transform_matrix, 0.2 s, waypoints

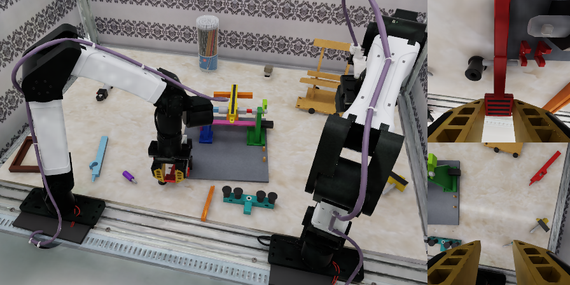R 234 -335 247, 41 7 -91, 18 -98 0, 35. L 117 63 47, -24 0 -97, 16 -99 -4, 28. Camera -433 -181 755, 69 17 -70, 23 -97 -1
right matrix: 0.892 0.181 0.414 0.234 0.166 -0.983 0.074 -0.335 0.420 0.003 -0.908 0.247; gripper: 0.035
left matrix: 0.957 0.161 -0.242 0.117 0.164 -0.986 -0.005 0.063 -0.239 -0.035 -0.970 0.047; gripper: 0.028

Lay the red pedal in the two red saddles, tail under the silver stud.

right matrix: 0.892 0.181 0.414 0.235 0.166 -0.983 0.074 -0.335 0.420 0.003 -0.907 0.248; gripper: 0.036
left matrix: 0.959 0.159 -0.233 0.120 0.155 -0.987 -0.037 0.058 -0.236 0.000 -0.972 0.053; gripper: 0.000
